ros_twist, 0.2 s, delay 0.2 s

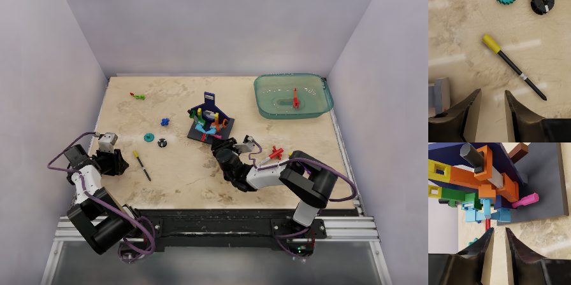R 321 -1 105, 96 10 -26, -17 -53 -83, 17. L 236 376 69, 68 -28 -67, -22 -96 19, 30. Camera -155 12 954, 48 0 -87, 0 -100 0

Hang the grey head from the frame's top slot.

right_twist: {linear: {x: 0.000, y: 0.003, z: 0.001}, angular: {x: 0.00, y: 0.00, z: 0.00}}
right_gripper: {position: 0.017}
left_twist: {linear: {x: -0.040, y: 0.073, z: 0.014}, angular: {x: 0.15, y: -0.02, z: 0.06}}
left_gripper: {position: 0.031}
